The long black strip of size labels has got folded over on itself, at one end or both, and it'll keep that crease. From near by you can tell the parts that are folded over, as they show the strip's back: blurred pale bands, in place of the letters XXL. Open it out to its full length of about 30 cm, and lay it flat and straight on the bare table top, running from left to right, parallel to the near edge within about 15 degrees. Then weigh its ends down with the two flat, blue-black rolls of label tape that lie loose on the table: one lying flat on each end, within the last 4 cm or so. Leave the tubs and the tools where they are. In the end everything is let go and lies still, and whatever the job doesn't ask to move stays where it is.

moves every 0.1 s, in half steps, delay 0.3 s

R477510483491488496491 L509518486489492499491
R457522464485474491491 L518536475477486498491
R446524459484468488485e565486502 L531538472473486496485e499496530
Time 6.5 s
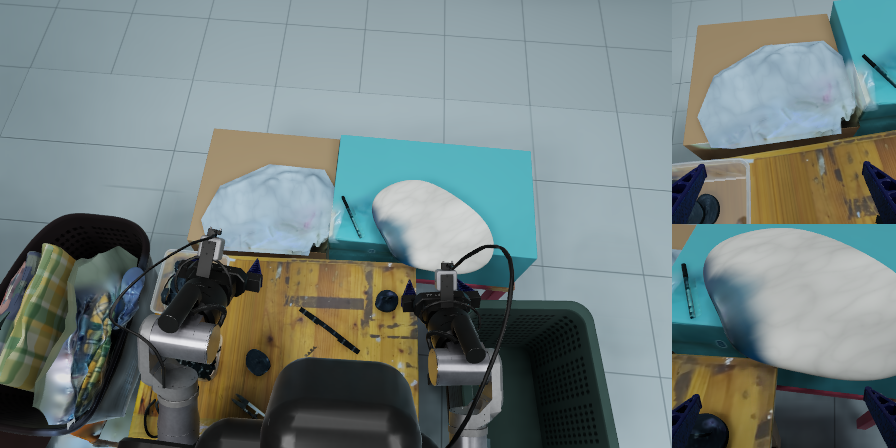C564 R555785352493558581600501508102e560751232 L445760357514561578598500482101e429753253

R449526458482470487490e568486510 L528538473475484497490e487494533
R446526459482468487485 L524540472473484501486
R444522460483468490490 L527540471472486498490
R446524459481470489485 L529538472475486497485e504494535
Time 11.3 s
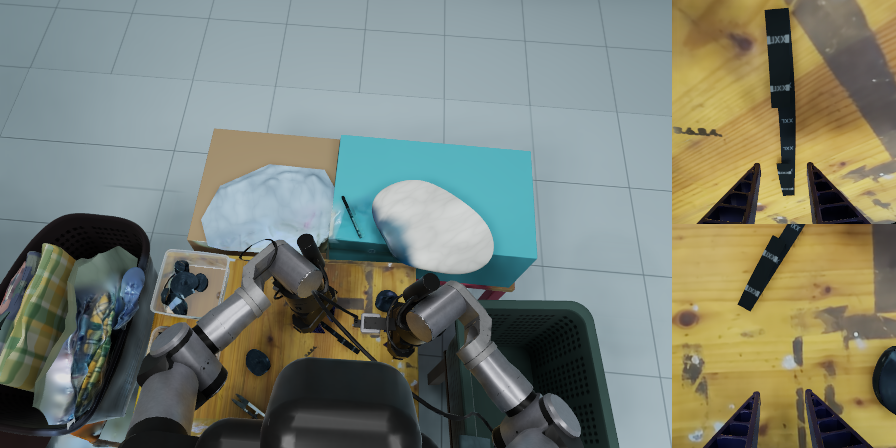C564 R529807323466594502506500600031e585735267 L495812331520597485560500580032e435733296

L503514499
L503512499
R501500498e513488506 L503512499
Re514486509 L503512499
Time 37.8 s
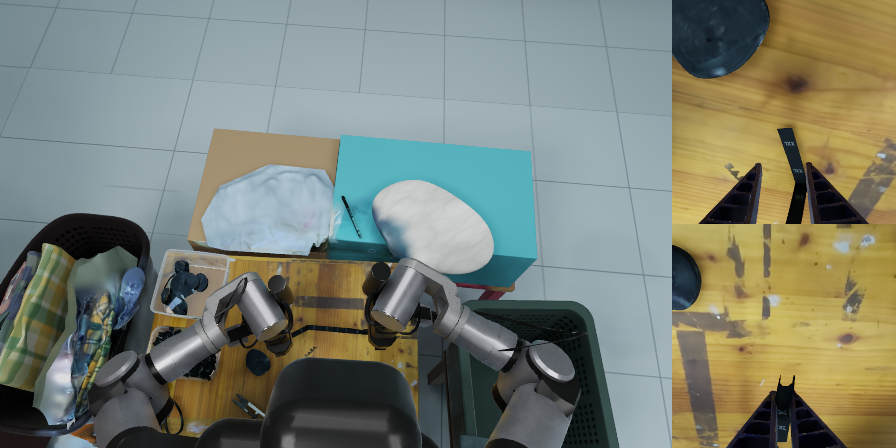C564 R520793323493600500503500400010e582722287 L469809325505600501476500597030e411736284

R500500500500502500492
R500500500500500500492
hold
hold
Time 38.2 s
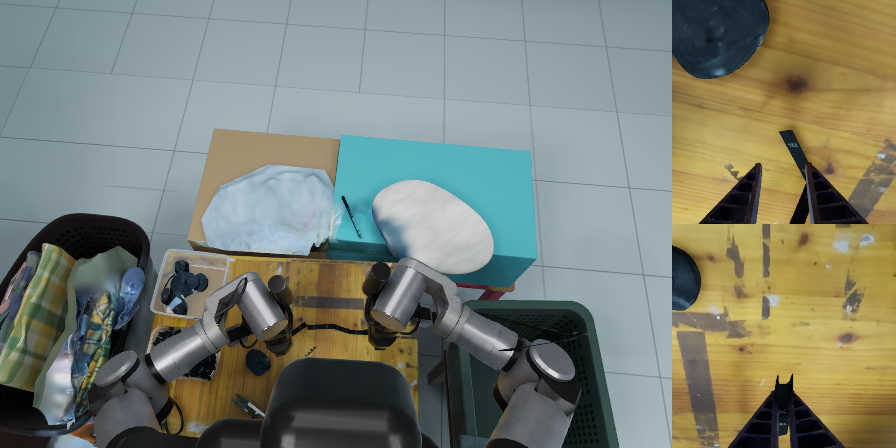C564 R520793323493600500503500400009e582722287 L469809325505600501476500597030e411736284

hold
hold
hold
hold
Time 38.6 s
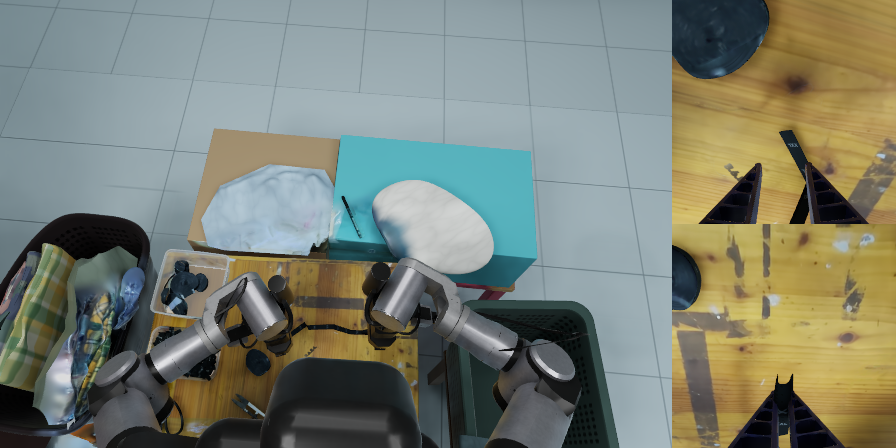C564 R519793323493600500503500400009e582722287 L469809325505600501476500597030e411736284

hold
hold
hold
hold
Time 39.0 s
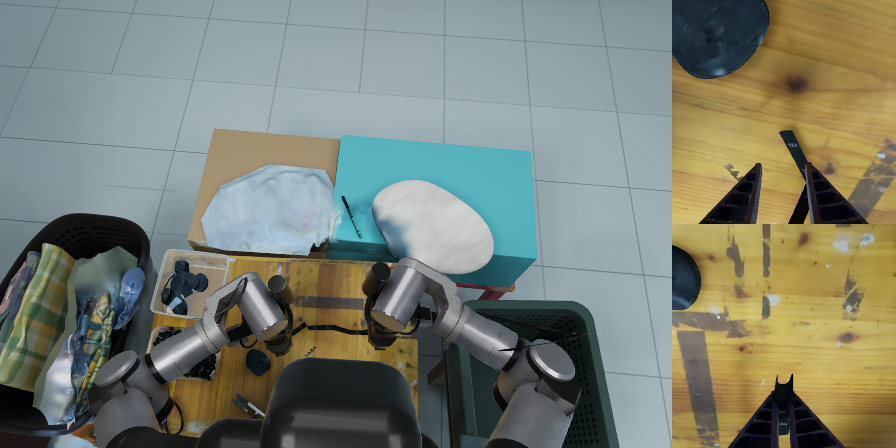C564 R519793323493600500503500400009e582722287 L469809325505600501476500597030e411736284

hold
hold
hold
hold
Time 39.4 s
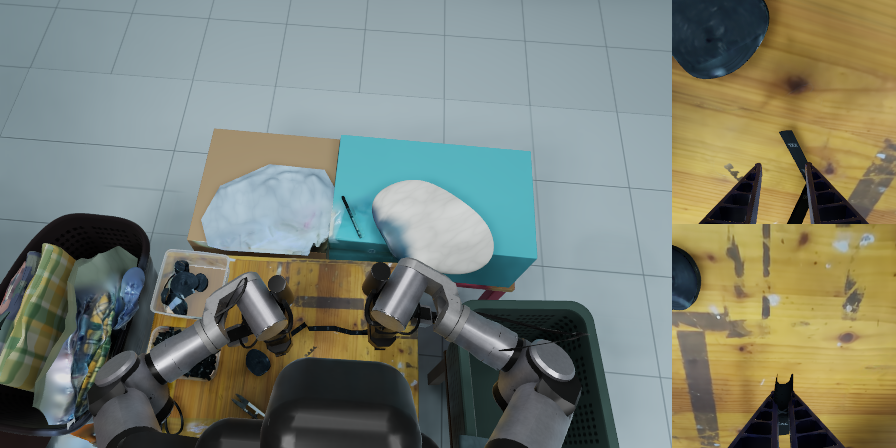C564 R519793323493600500503500400009e582722287 L469809325505600501476500597030e411736284

hold
hold
hold
hold
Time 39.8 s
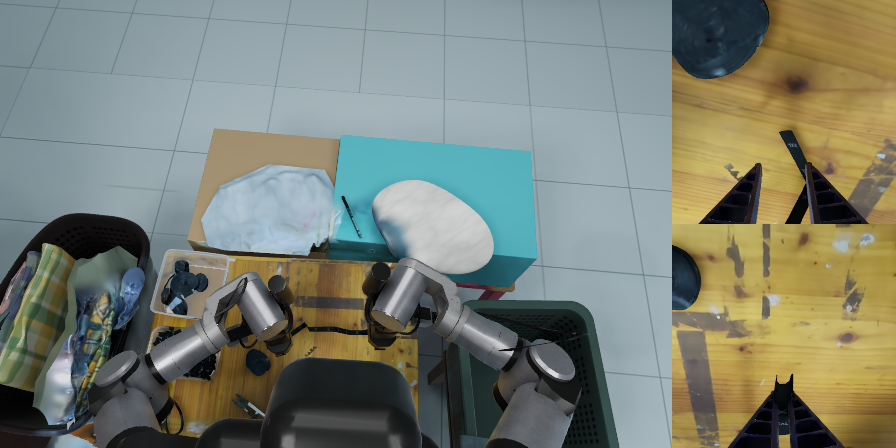C564 R519793323493600500503500400009e582722287 L469809325505600501476500597030e411736284

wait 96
R492488503498500504492
R481474507499500506492
R479468512501500507492
R476468509500500509492
R476468509500500509492
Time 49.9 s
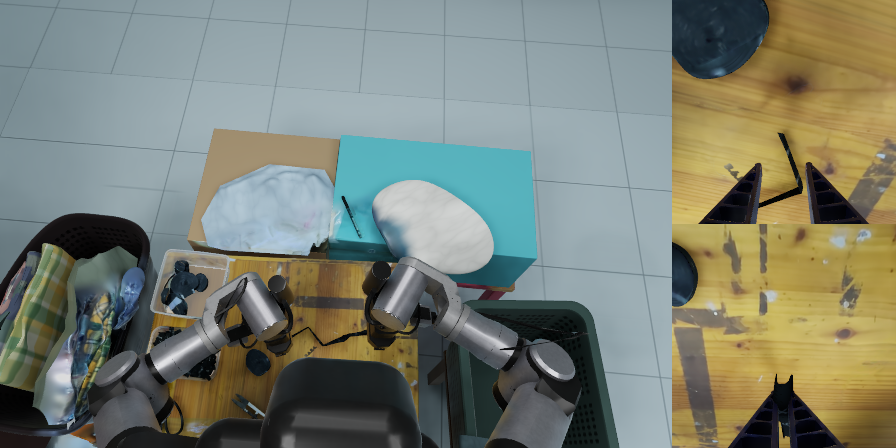C564 R518790324491600499503500400009e582721287 L469809325505600501476500597030e411736284

R476466509501500507492
R476466509501500507492e500482513
R474466508500498509492e500480513
R480468510500500509492
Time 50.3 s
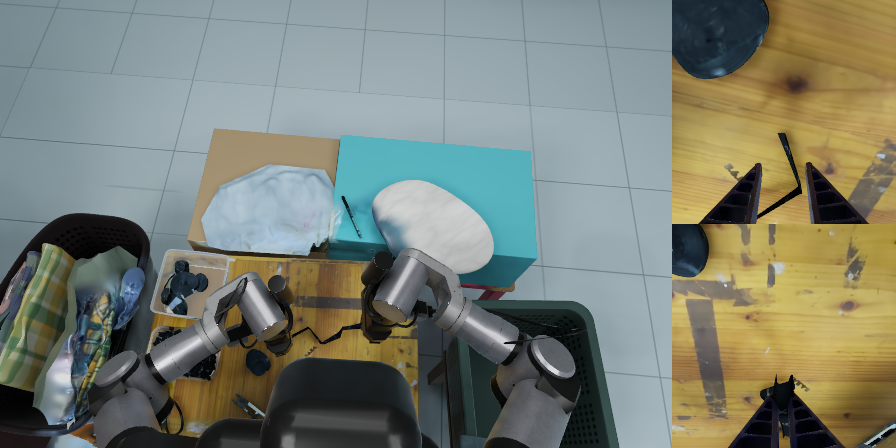C564 R514784325485599499502500400009e581720289 L469809325505600501476500597030e411736284

R480470510500500509492
R480468510501500507492
R478468509501500507492
R484480506
